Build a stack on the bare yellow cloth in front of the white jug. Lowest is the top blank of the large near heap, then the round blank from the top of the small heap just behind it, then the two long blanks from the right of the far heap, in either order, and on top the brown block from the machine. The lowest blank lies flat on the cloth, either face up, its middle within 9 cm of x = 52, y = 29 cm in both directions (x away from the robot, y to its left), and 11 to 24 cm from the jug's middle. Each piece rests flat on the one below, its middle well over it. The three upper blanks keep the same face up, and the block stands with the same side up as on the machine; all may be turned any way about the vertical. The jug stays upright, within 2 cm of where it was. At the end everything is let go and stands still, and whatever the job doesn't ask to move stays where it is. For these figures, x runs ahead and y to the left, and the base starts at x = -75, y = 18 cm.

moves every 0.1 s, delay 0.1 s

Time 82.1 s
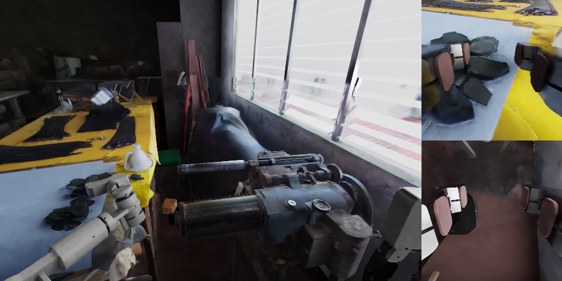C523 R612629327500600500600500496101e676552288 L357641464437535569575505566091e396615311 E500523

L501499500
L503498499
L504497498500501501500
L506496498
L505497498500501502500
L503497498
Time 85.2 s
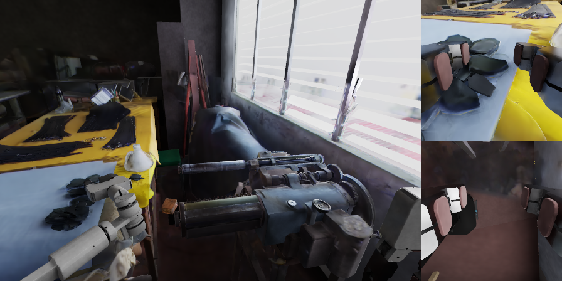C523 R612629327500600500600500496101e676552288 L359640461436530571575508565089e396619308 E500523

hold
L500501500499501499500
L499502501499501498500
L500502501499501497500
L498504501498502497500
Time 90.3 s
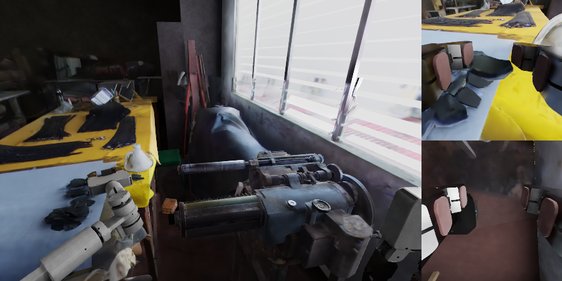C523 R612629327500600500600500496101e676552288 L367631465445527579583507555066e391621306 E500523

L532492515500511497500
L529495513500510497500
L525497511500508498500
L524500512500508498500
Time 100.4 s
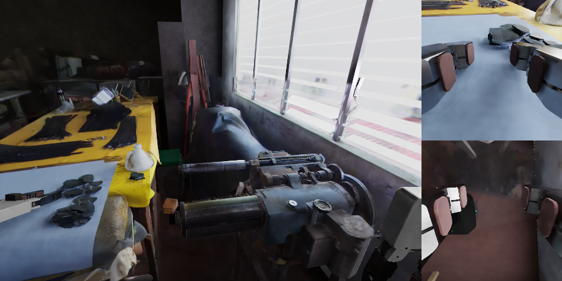C523 R612629327500600500600500496101e676552288 L318639432506538592600500494075e314597248 E500523

L500504500
hold
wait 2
L501501501
L501501502
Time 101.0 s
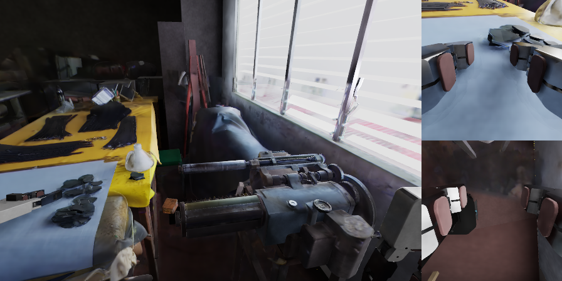C523 R612629327500600500600500496101e676552288 L318640433506537593600500494075e315598249 E500523

L502500503
L503500504
L503499506
L503500506
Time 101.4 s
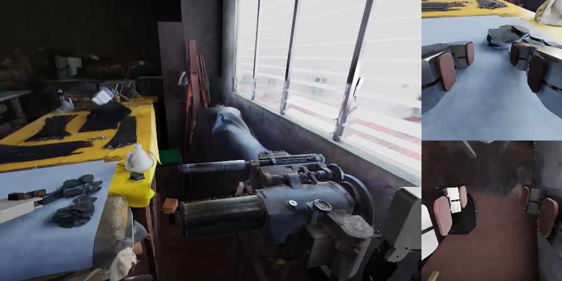C523 R612629327500600500600500496101e676552288 L319640434506537593600500494075e315599250 E500523

L503500506
L503499505
L503499504
L502499503
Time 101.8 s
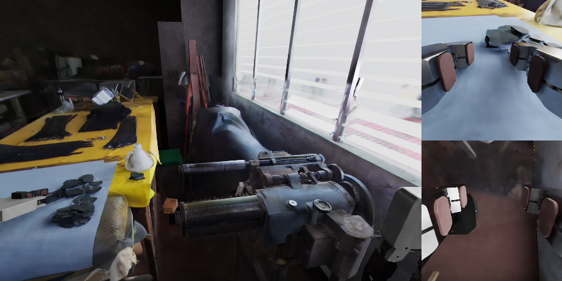C523 R612629327500600500600500496101e676552288 L320640436506537593600500494075e316600252 E500523

hold
hold
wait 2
L501500501
L502500502
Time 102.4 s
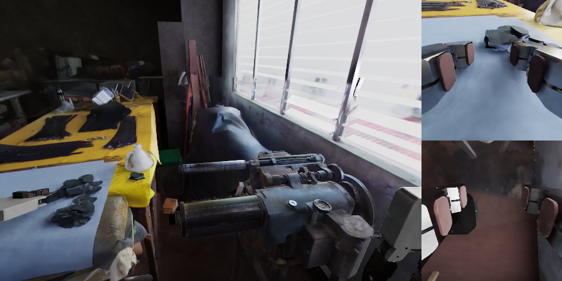C523 R612629327500600500600500496101e676552288 L320640437506537593600500494075e317601253 E500523

L503500504
L504500505
L503499504
L503499503
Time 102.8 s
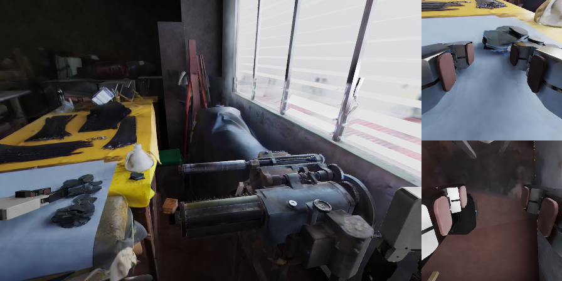C523 R612629327500600500600500496101e676552288 L321640438506537593600500494075e317602254 E500523

L501499502
hold
hold
hold
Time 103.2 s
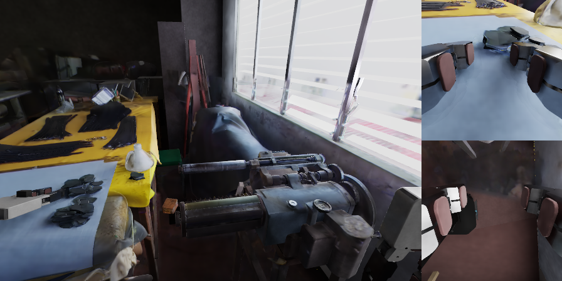C523 R612629327500600500600500496101e676552288 L322640439506537593600500494075e318602255 E500523

L501500502
L502500503
L502500504
L502500504
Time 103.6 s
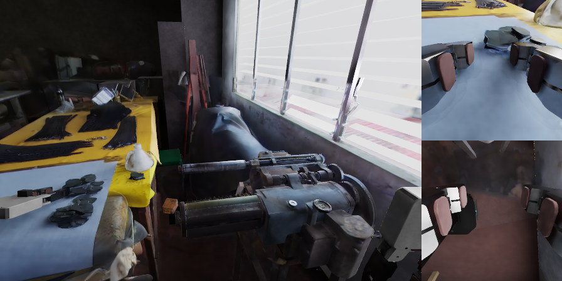C523 R612629327500600500600500496101e676552288 L322640440506537593600500494075e318602255 E500523

L502499502
hold
L499498497
L498495495
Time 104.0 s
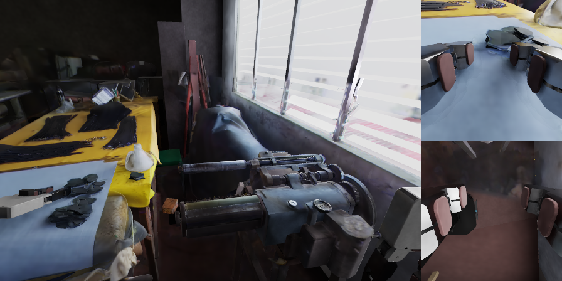C523 R612629327500600500600500496101e676552288 L323640440506537593600500494075e318603256 E500523

L499490494
L500486494
L501481495
L502478496
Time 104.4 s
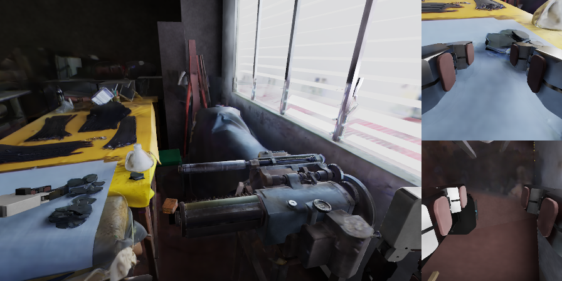C523 R612629327500600500600500496101e676552288 L323636438506538592600499494075e317601254 E500523

L501486498
L500496499
hold
hold
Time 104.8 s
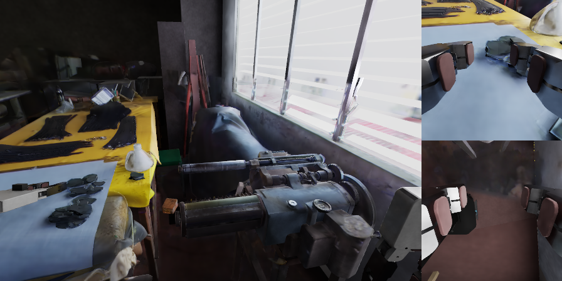C523 R612629327500600500600500496101e676552288 L323632437506537593600500494075e316598253 E500523

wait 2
L509494498499503501500
L518489495498506501500
L531481490496510501500
L544474487494513502500
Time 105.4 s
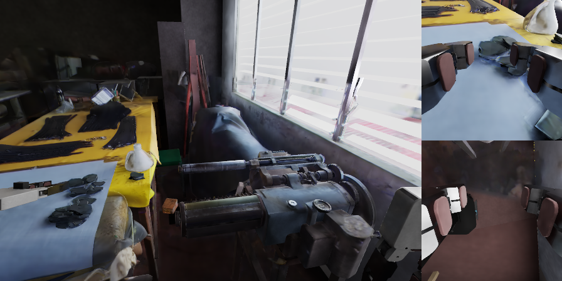C523 R612629327500600500600500496101e676552288 L329629435512540591599499488075e313589253 E500523

L549471484494515503500
L553466483494517502500
L553467482495517502500e505503518
L552468483496517502500
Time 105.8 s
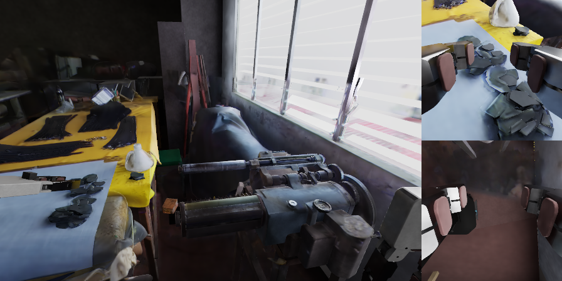C523 R612629327500600500600500496101e676552288 L351619427531550581593501464075e310570258 E500523

L556470479496519502500
L560468477497522503500
L562469473497523503500
L565468470497524503500
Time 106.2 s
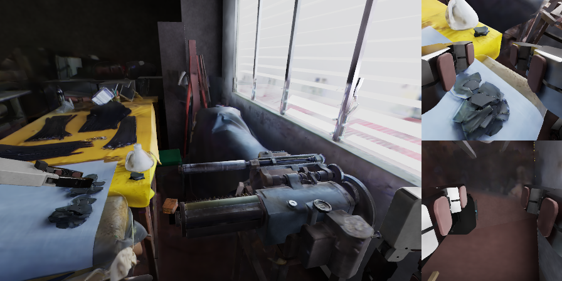C523 R612629327500600500600500496101e676552288 L376609416551558564578501437075e314572271 E500523

L567470468497526504500
L566472469497525505500
L564476470498524505500e538489552
L563479470498524504500e544490551
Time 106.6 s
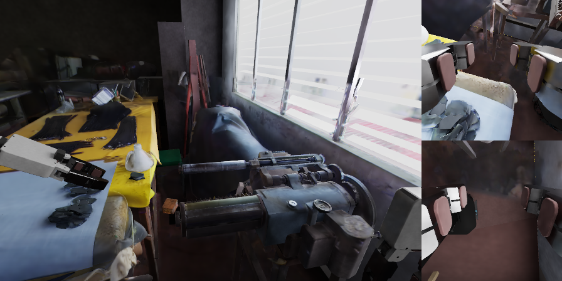C523 R612629327500600500600500496101e676552288 L403599402566566537549501413075e325567291 E500523

L560483473499522503500
L555488476499520503500
L549495479499517503500
L547498481500516503500e550505533
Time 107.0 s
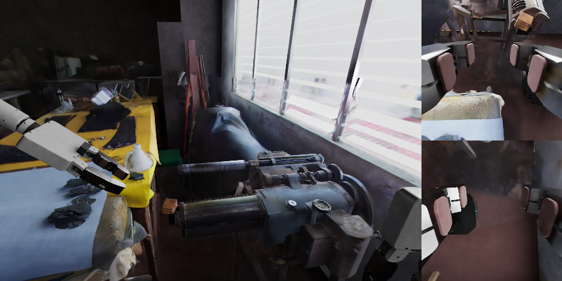C523 R612629327500600500600500496101e676552288 L427594390570570513519500402075e344562309 E500523

L546502481500515503500e564514535
L549503482500515502500
L545503484500514501500
L541503485500513501500
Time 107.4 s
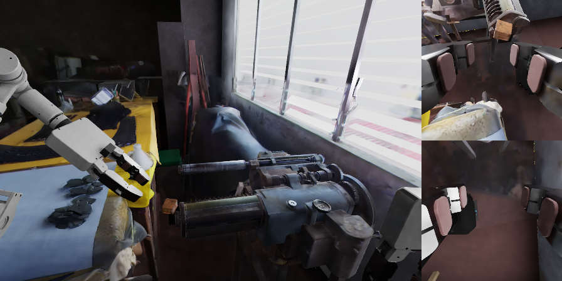C523 R612629327500600500600500495101e676552288 L446596382567574498496500400075e368564322 E500523

L526503489500509502500
L518501493499506501500
L509499497
R500503500 L503499499
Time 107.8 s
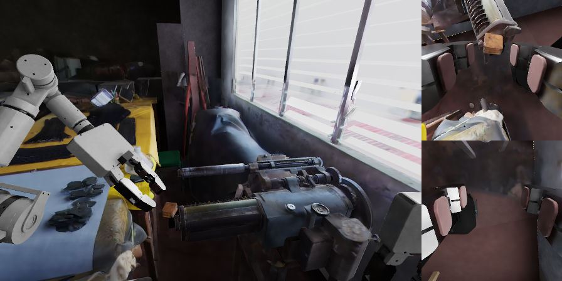C522 R612633328500600500600500495101e676555288 L455603380565575490485500401075e379568326 E500523

R500504500
R500503500
hold
hold
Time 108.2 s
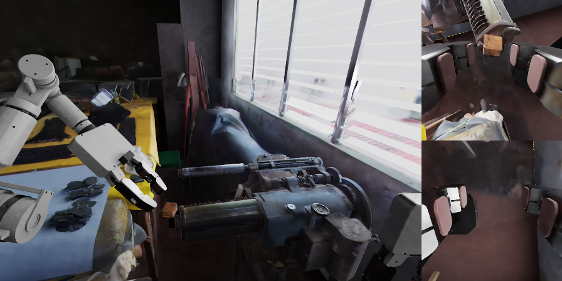C522 R612634328500600500600500495101e676555288 L456603380565575490485500401075e381569327 E500523

hold
L502502499
L504504499
L506507498
L508510497
L509511497
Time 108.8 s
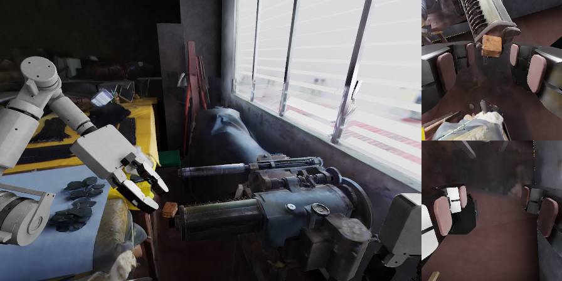C522 R612634328500600500600500495101e676555288 L458605379565575489484500401075e382570327 E500523

L508511497
L506508497
L505506498
L503503500
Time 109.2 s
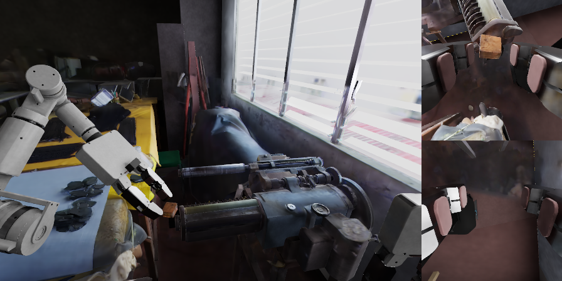C522 R612634328500600500600500495101e676555288 L461609378565575489484500401075e383575327 E500523

hold
hold
hold
L502502500
L505504501
